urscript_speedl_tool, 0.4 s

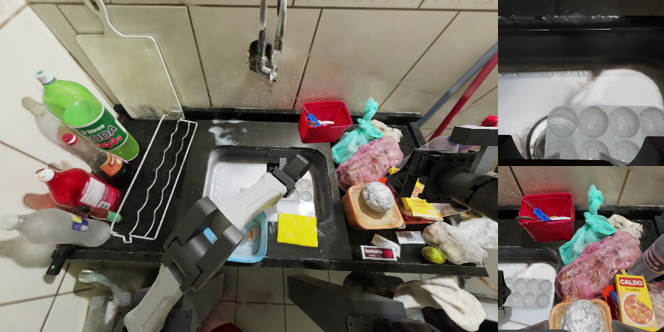R 369 400 164, 3 67 74, 100 0 -3, 73. L 111 670 255, 8 84 54, 100 -3 -9, 47. Camera 625, 0 89 45, 100 0 0

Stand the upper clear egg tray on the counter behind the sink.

speedl(in_tool([0.000, 0.000, 0.000, 0.00, 0.00, 0.00]), a=5) # right
rq_move(3) # right
speedl(in_tool([0.016, 0.003, 0.068, 0.00, 0.04, 0.01]), a=5) # left
rq_move(95) # left
